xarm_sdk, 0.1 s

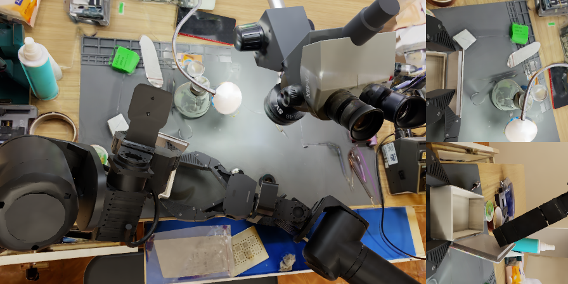R 275 105 16, 31 90 -29, 95 -32 0, 79. L 326 149 97, 44 -14 -88, -31 -95 0, 57. Camera 155 207 719, 26 -27 -93, -7 -96 26
right.set_servo_cartesian([275.2, 105.5, 15.5, -179.9, -73.0, 71.0])
right.set_gripper_position(620)
left.set_servo_cartesian([326.5, 148.5, 97.4, -179.8, -27.8, -18.2])
left.set_gripper_position(447)

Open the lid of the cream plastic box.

right.set_servo_cartesian([270.7, 97.7, 24.8, -179.9, -74.2, 70.9])
right.set_gripper_position(789)
left.set_servo_cartesian([313.9, 147.7, 98.0, -179.8, -27.8, -19.1])
left.set_gripper_position(438)
